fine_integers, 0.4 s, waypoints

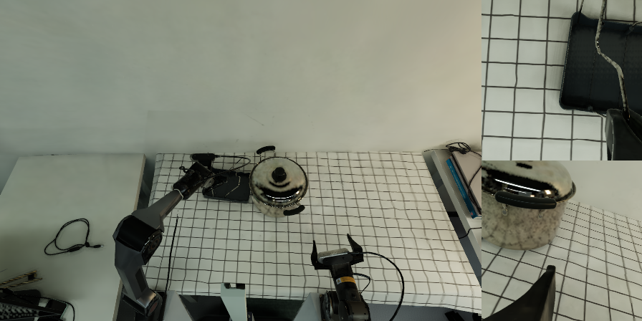R 173 -287 172, 94 3 -33, 12 -96 26, 100. L 410 128 143, 42 0 -91, 0 -100 0, 3. Camera -119 -26 1066, 56 3 -83, 2 -100 -3
17308,-28748,17207,24211,3772,17306,10040,40986,12807,14312,-30663,-34,-6717,261

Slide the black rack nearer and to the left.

17308,-28748,17207,24210,3773,17306,10040,38021,15183,16332,-30693,33,-6772,0
